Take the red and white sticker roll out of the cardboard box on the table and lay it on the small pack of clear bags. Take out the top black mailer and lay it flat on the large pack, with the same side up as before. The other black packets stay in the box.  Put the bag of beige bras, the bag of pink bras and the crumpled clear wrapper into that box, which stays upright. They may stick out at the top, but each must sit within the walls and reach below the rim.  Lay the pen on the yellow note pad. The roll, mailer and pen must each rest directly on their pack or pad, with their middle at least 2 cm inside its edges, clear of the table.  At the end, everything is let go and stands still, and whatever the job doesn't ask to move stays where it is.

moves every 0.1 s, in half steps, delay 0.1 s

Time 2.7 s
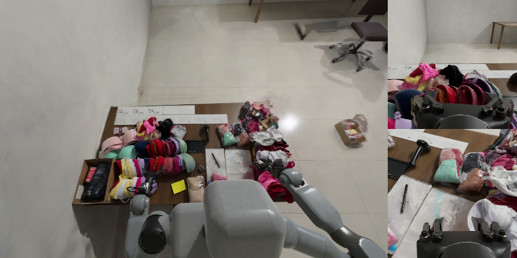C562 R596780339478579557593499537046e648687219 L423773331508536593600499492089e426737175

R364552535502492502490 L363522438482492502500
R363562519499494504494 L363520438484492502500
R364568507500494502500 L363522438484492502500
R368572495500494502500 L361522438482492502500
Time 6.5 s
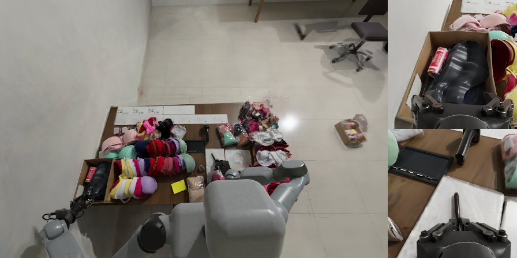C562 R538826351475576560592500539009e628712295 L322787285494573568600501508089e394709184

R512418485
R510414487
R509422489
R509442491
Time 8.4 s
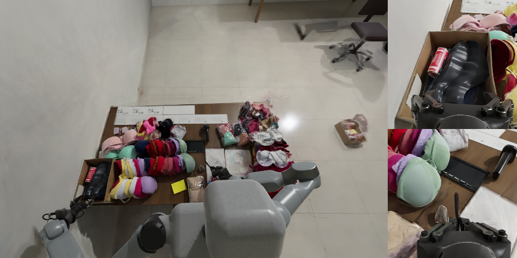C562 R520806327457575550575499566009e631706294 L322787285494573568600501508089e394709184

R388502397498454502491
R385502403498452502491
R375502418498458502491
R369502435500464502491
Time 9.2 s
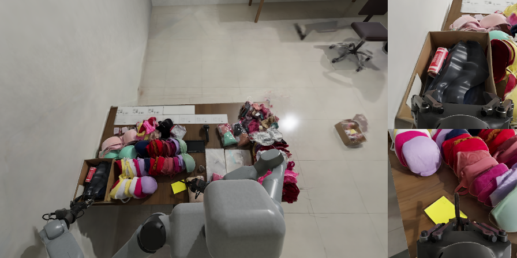C562 R474807303439576523535499594009e600718314 L322787285494573568600501508089e394709184

R419520488500482502491
R440534494502490502491
R470552494
R485560490
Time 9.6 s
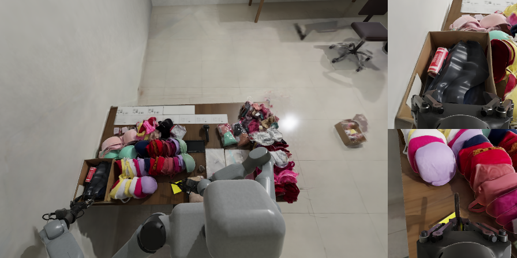C562 R462813302436575519527499596009e589722317 L322787285494573568600501508089e394709184

R497566492
R499564492
R501552492
R501540492e500528484
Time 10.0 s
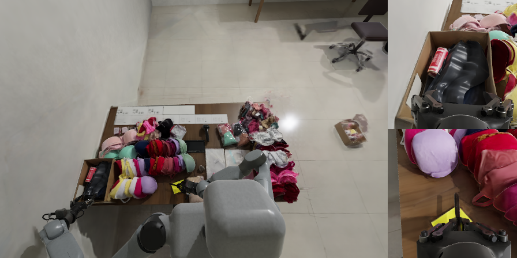C562 R462824302437575519527499596009e586727316 L322787285494573568600501508089e394709184

R499522494498498500523e504522486
R501512496498500500523
R500504502500500500519
R500504500500500500506
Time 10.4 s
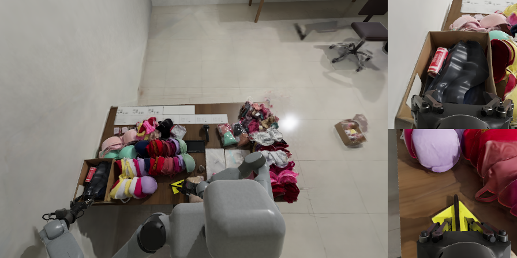C562 R461827301436575518526500596030e586730314 L322787285494573568600501508089e394709184

hold
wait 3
R504484497
R511468495
R521434497
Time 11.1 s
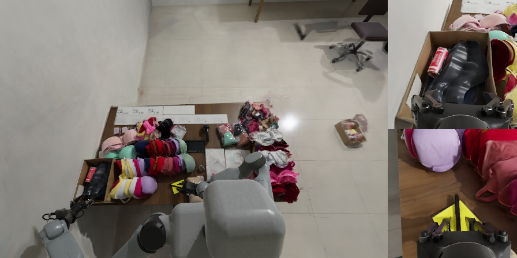C562 R462825300436575517526500597030e588728314 L322787285494573568600501508089e394709184

R529410498
R539406509495512495500
R552418521491522491500
R549446530483538488500
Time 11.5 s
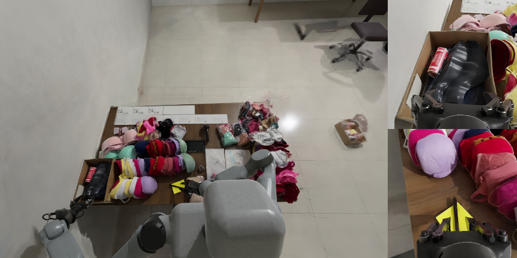C562 R470809301441579519534502594030e594723315 L322787285494573568600501508089e394709184

R544474532478550483500
R540490533474552481505e479506505
R536494531474552481505e472498513
R539496545476552479505
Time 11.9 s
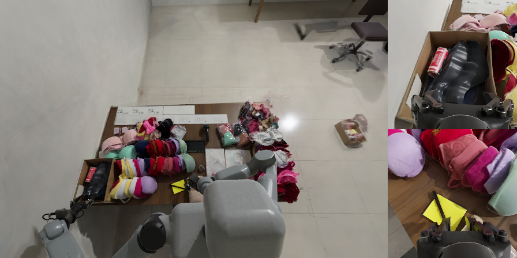C562 R482807307462590522567511573033e594723315 L322787285494573568600501508089e394709184

R539496543476552479500
R541498545476554481500
R539498541476552481500
R537500539478548481500e475460525
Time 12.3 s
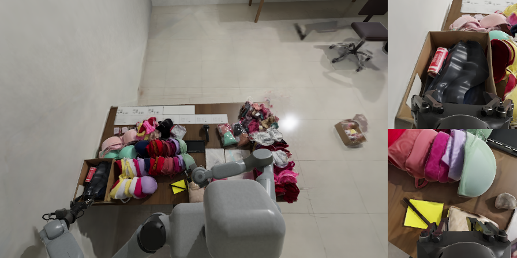C562 R491808314484598514591509541035e590722317 L322787285494573568600501508089e394709184

R532500536480542483500e474450529
R529498538488532484500
R526500532490528487500
R514498516491520493500
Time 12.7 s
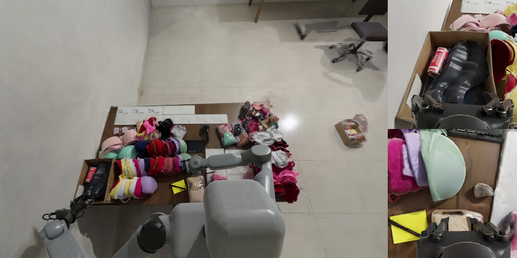C562 R498808319497600504599502515035e587717320 L322787285494573568600501508089e394709184

R510498515495516495500e493478511
R505498507497508496500e493476511
R503498506
hold
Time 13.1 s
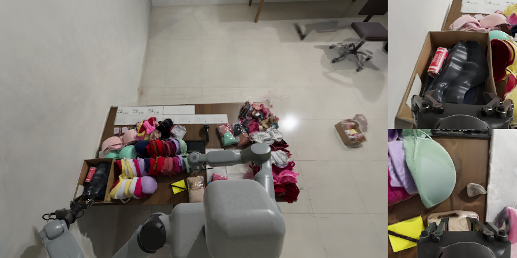C562 R499808321499600502600500508035e586715321 L322787285494573568600501508089e394709184

hold
hold
R500512498
R498524500
R494550497
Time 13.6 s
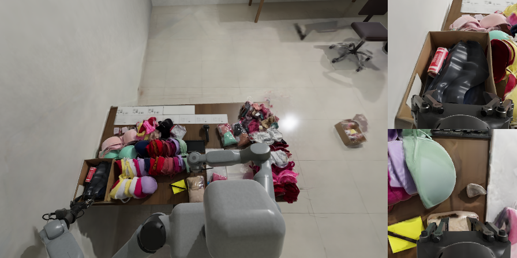C562 R499810321500600502600500508035e585716321 L322787285494573568600501508089e394709184

R495568495500498502500
R497558473
R502538454
R499516441
